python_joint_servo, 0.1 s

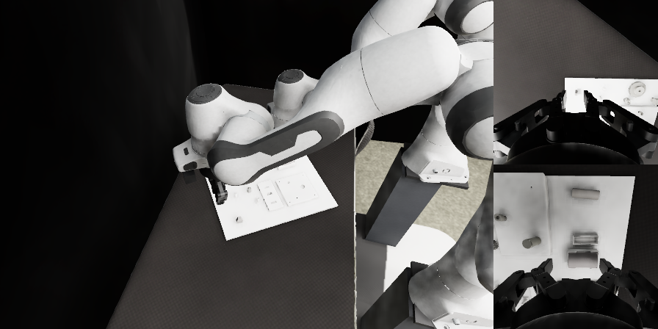R joints 35 20 -17 -133 11 152 20, 499 -99 55, 0 -1 -100, -82 -57 0, 85. L joints -15 20 11 -108 -4 127 -82, 621 207 186, -1 0 -100, 58 -81 -1, 32. Camera 407 676 890, 18 -63 -75, -96 -27 0
right.servo_j([0.613, 0.347, -0.297, -2.321, 0.186, 2.649, 0.343])
right.gripper.move(0.085)
left.servo_j([-0.253, 0.341, 0.201, -1.886, -0.077, 2.211, -1.423])
left.gripper.move(0.032)

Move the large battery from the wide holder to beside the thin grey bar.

right.servo_j([0.593, 0.345, -0.275, -2.365, 0.219, 2.691, 0.312])
